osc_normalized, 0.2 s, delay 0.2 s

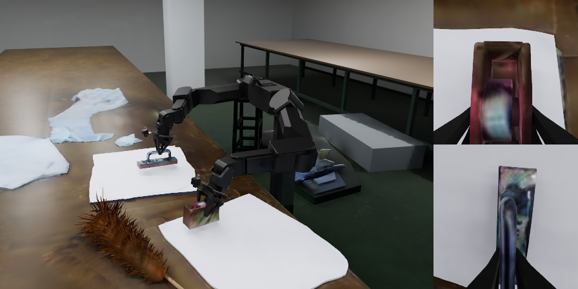R 670 -13 108, 25 5 -97, 17 -99 0, 16. L 623 543 77, 52 13 -84, 25 -97 0, 49. Base. Camera 983 1736 787, -31 -89 -34, -95 33 0

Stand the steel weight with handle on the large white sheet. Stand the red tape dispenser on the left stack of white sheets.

[0.021, 0.004, 0.001, 0.000, -0.028, 0.000, 1.00, -0.007, 0.023, -0.036, 0.005, -0.005, 0.010, 0.83, 0.000, 0.000, 0.000]
